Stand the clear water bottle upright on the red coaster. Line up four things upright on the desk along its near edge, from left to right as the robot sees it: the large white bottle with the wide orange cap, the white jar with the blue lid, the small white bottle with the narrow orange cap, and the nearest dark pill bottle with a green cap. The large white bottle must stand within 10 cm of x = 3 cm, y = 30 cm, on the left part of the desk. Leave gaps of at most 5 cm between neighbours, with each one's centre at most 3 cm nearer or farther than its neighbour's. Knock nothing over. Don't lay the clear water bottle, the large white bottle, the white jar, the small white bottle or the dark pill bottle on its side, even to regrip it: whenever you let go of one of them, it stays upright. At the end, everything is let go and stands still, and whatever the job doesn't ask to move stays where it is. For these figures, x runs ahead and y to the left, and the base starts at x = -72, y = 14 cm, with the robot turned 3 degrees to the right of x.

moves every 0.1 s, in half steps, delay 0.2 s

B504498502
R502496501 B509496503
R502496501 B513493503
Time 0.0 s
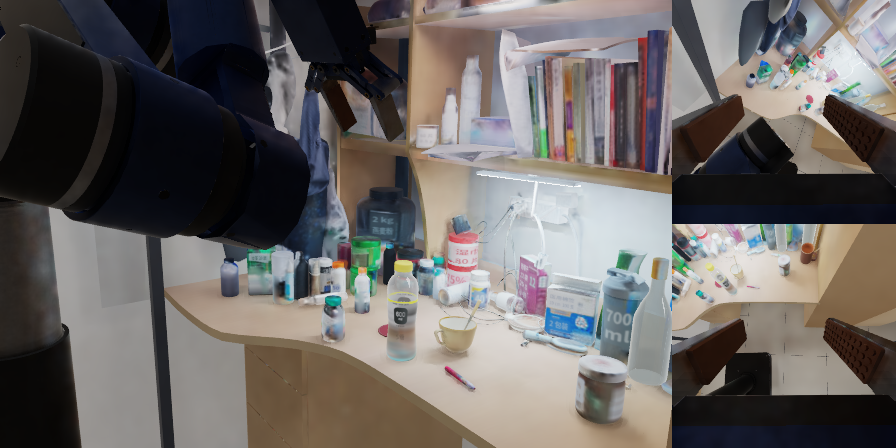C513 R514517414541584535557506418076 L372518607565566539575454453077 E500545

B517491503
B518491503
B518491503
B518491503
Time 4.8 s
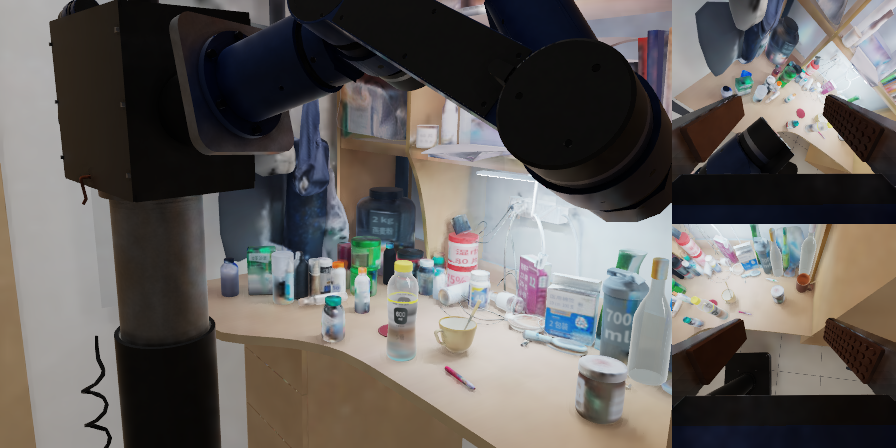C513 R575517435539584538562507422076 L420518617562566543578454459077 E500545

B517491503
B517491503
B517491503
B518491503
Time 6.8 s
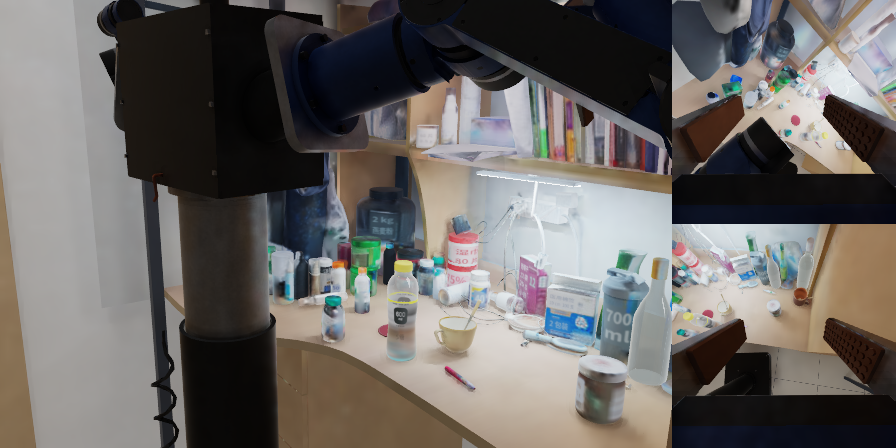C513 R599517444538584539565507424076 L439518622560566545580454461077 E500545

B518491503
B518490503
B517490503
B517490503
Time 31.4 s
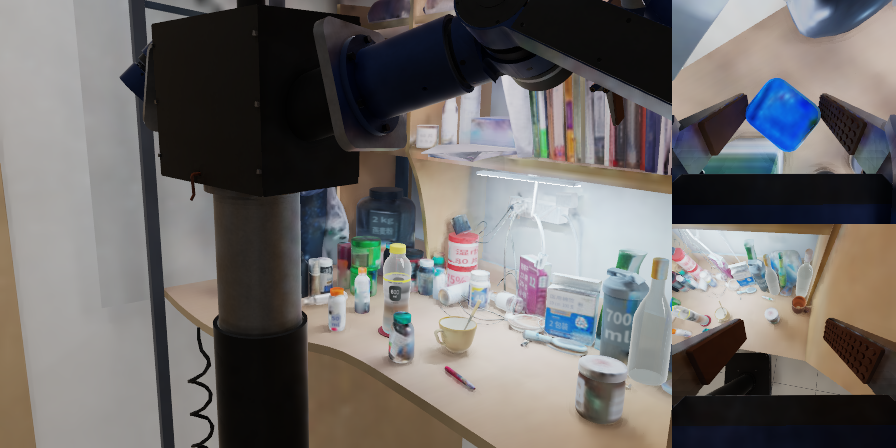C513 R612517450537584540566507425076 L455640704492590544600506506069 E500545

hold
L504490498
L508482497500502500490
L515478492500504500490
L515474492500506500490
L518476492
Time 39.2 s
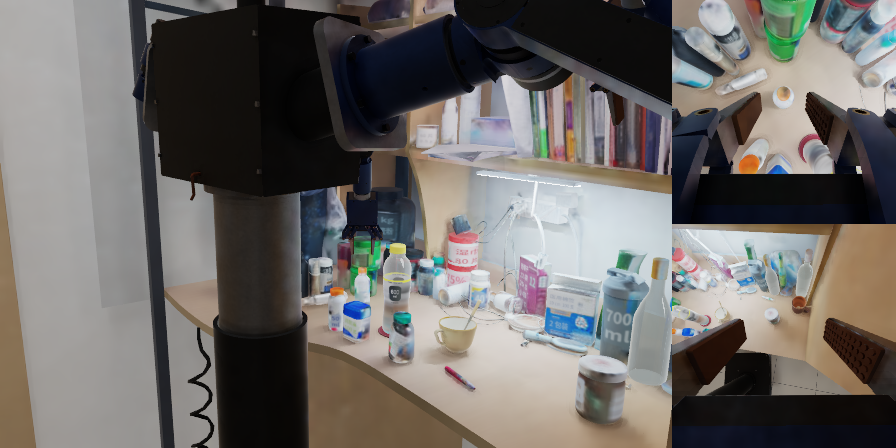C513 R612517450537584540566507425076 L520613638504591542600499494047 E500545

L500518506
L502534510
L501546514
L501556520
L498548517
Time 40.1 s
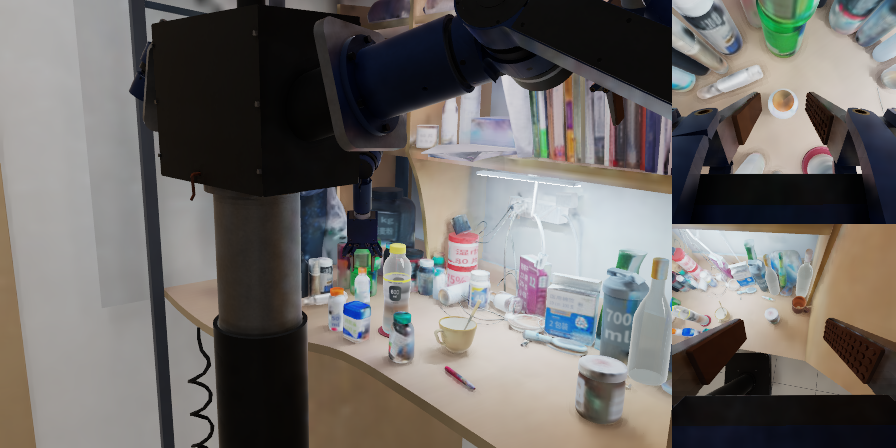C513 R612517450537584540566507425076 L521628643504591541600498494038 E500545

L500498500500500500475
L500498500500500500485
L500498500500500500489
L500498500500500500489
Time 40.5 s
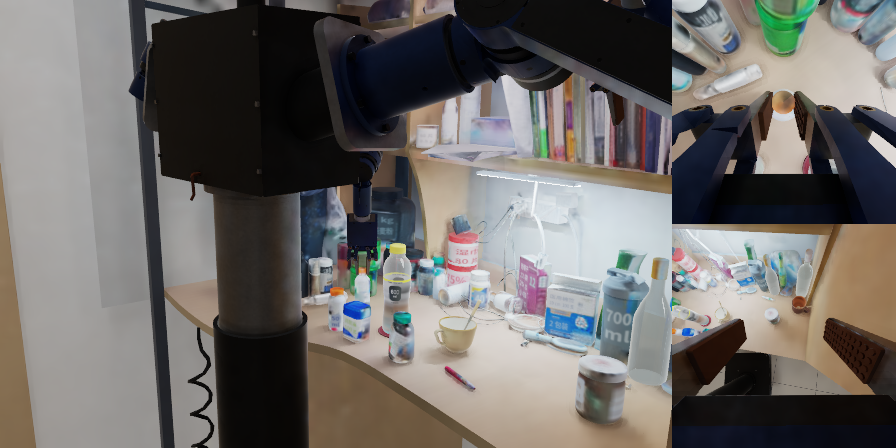C513 R612517450537584540566507425076 L521628643504591541600498494021 E500545

L500500500500500500489
L500484494
L500468489
L500448470
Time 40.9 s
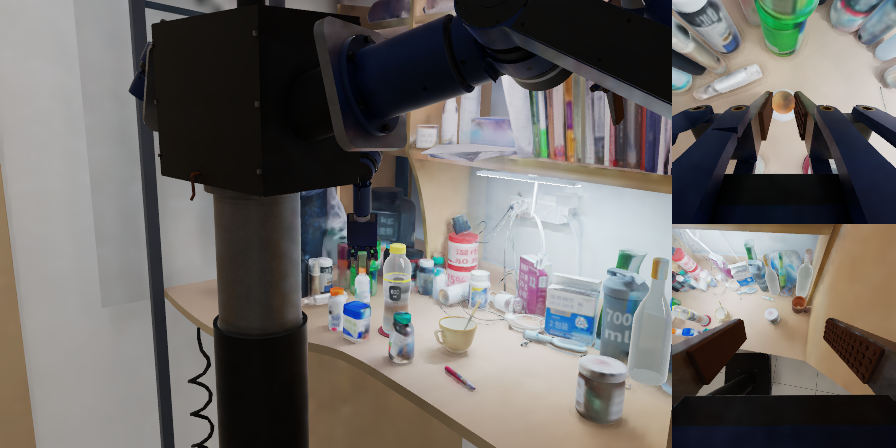C513 R612517450537584540566507425076 L521626642504591541600498493021 E500545

L499434448
L503428423
L504426408
L506430399
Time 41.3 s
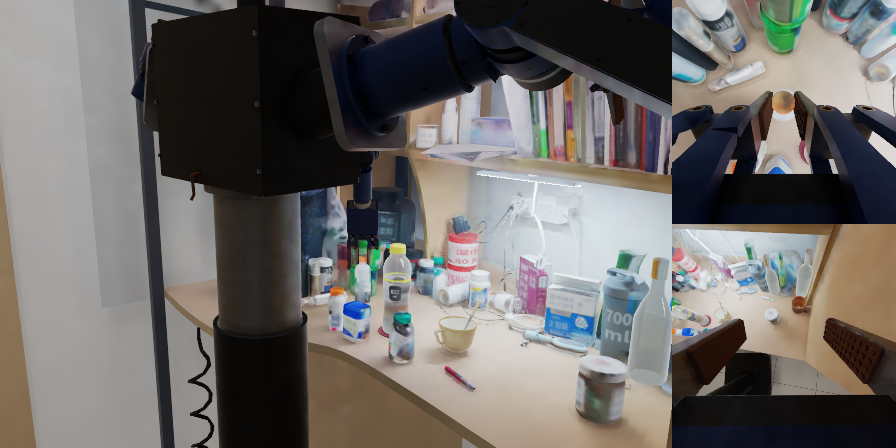C513 R612517450537584540566507425076 L520614632504591542600498494021 E500545

L510434395
L513440392
L516446389
L520464390
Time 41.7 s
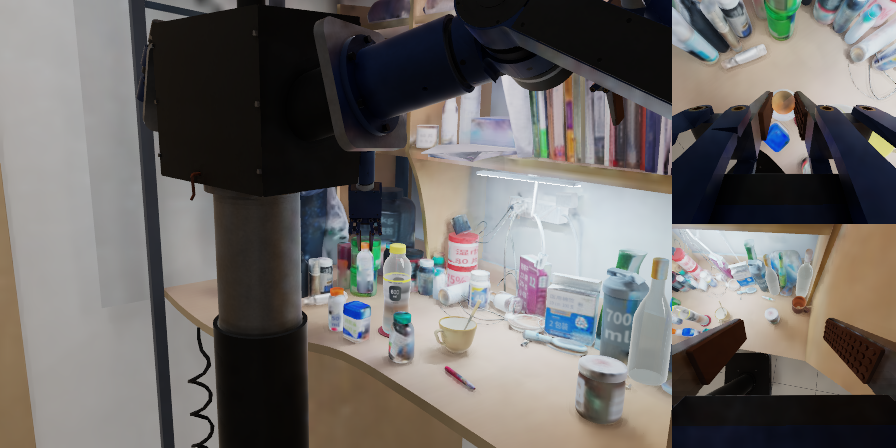C513 R612517450537584540566507425076 L522600609504591541600498494021 E500545

L523482396
L524516416
L522546435
L514582456
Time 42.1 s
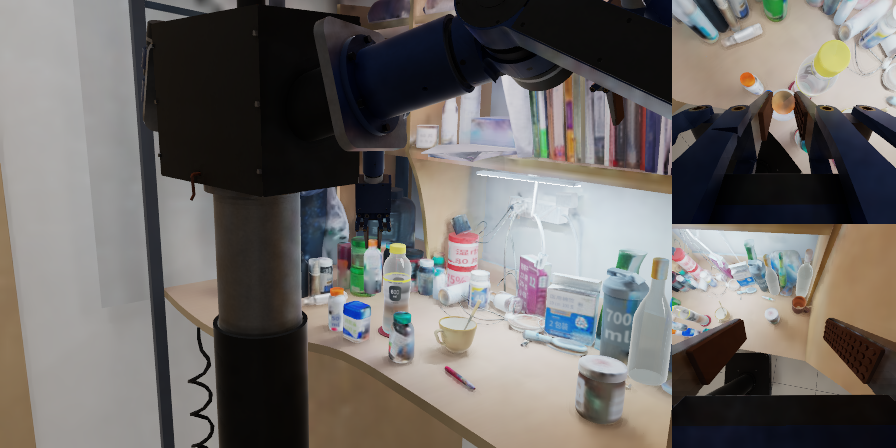C513 R612517450537584540566507425076 L526598586504591541600498494022 E500545

L510608471
L504600481
L498586490
L498562496
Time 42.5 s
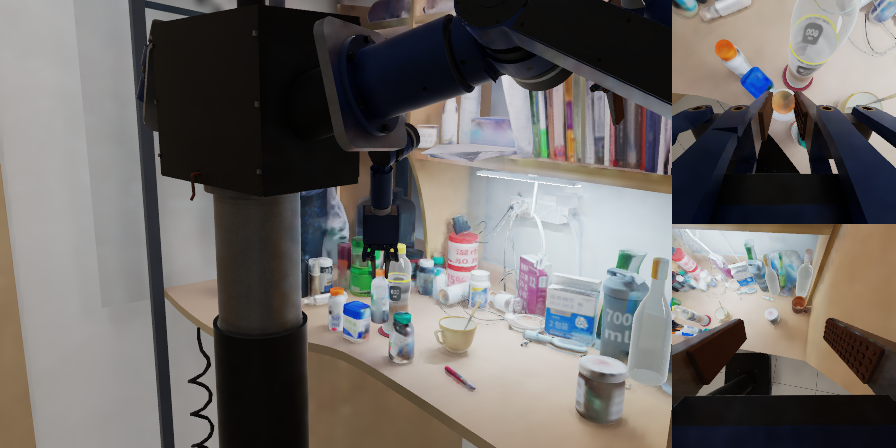C513 R612517450537584540566507425076 L528616581504591541600498494022 E500545

L497542497
L499526499
L499518499
L500510500500500503522
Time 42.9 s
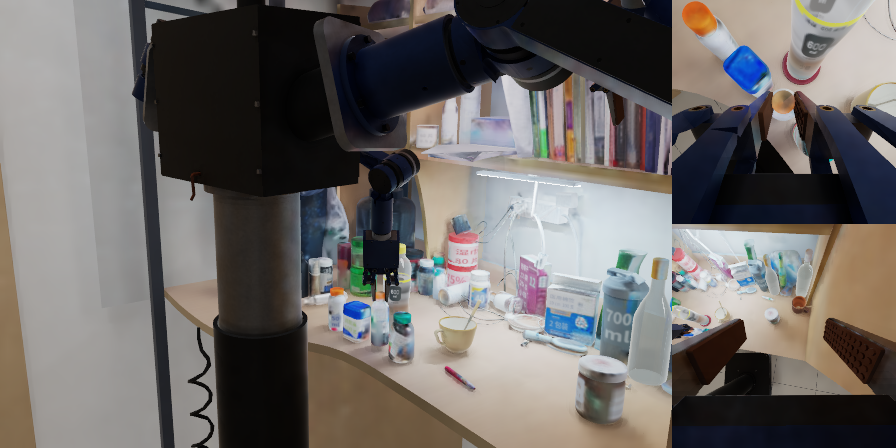C513 R612517450537584540566507425076 L528626581504591541600499494022 E500545

L499502499500500503522
L500498500500500500517
hold
hold
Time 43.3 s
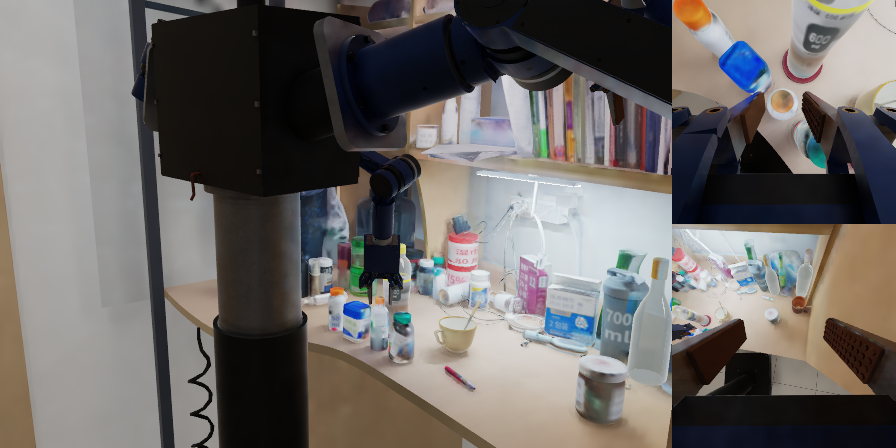C513 R612517450537584540566507425076 L529628581503591541600499493042 E500545

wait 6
L498484493
L498470485
L495448479
L490432472
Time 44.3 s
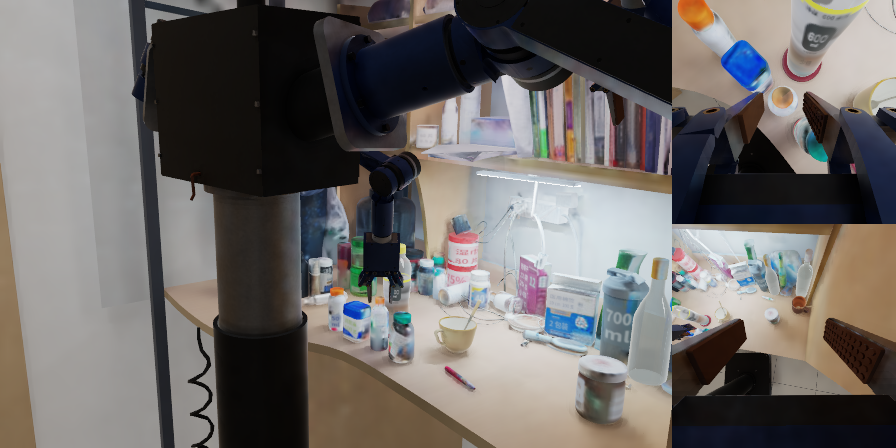C513 R612517450537584540566507425076 L528623578503591541600499493042 E500545

L488426475
L485426478
L490442488
L497456494
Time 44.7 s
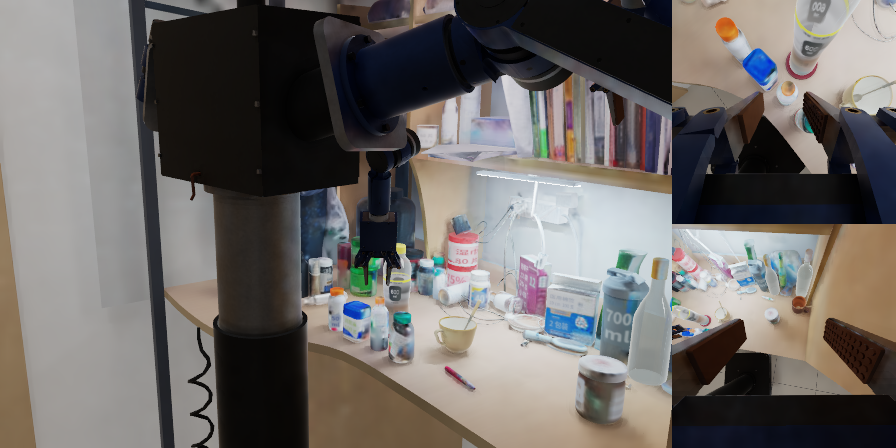C513 R612517450537584540566507425076 L525609573503591541600499493042 E500545

L499478499
L501494501
hold
hold
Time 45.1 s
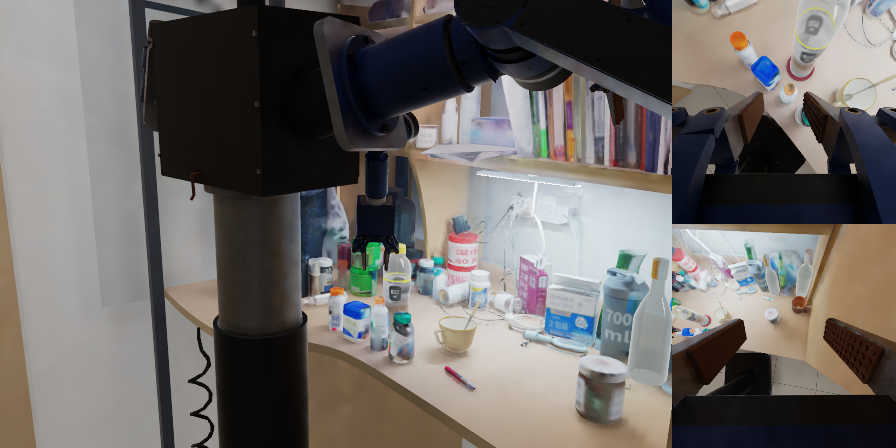C513 R612517450537584540566507425076 L525604573504591541600499493042 E500545

hold
hold
hold
hold
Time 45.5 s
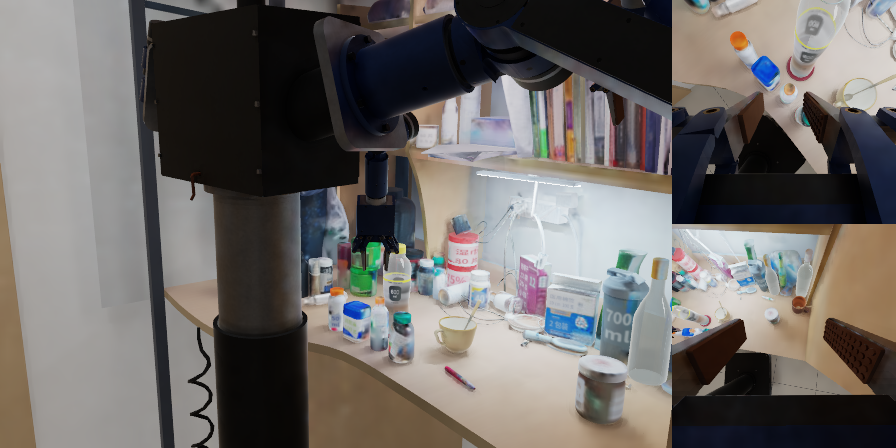C513 R612517450537584540566507425076 L525604573504591541600499493042 E500545

hold
hold
hold
hold
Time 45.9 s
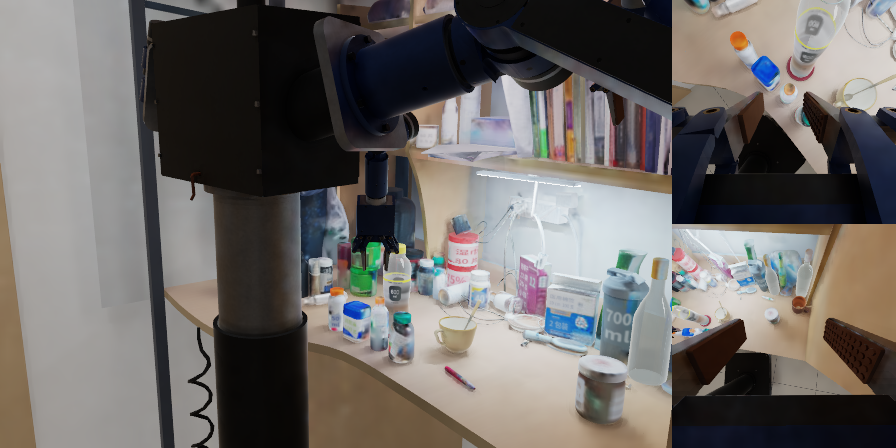C513 R612517450537584540566507425076 L525604573504591541600499493042 E500545

hold
hold
hold
hold
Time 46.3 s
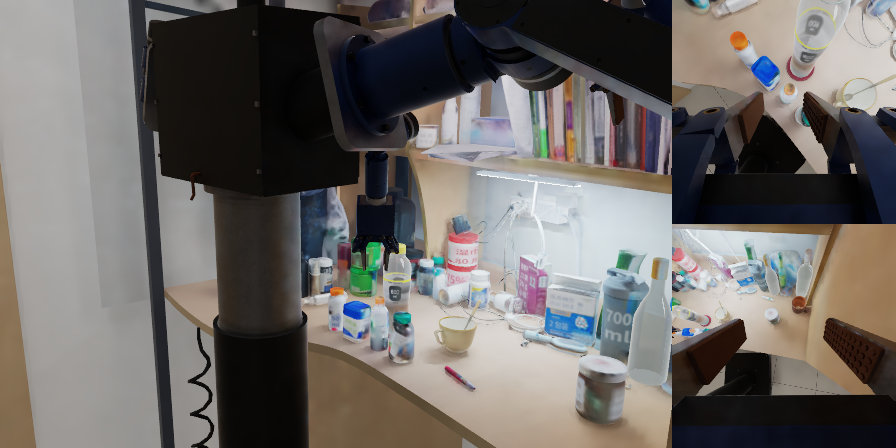C513 R612517450537584540566507425076 L525604573504591541600499493042 E500545

done
